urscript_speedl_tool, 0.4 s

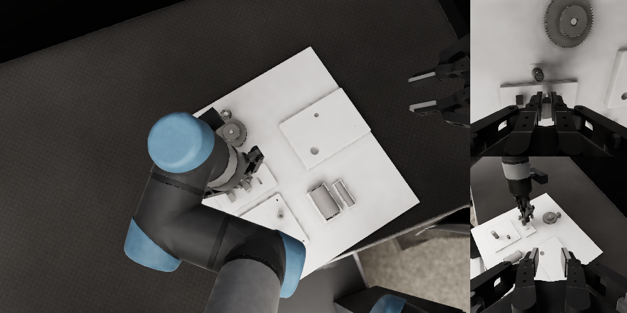R 258 550 204, -67 74 3, 5 0 100, 30. L 12 783 121, 28 96 -2, 81 -23 54, 11. Camera 833, 0 98 21, 100 0 0

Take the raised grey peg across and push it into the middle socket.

speedl(in_tool([0.000, 0.000, 0.000, 0.00, 0.00, 0.00]), a=5) # right
rq_move(165) # right
speedl(in_tool([0.000, -0.001, 0.003, 0.00, 0.00, 0.00]), a=5) # left
rq_move(255) # left
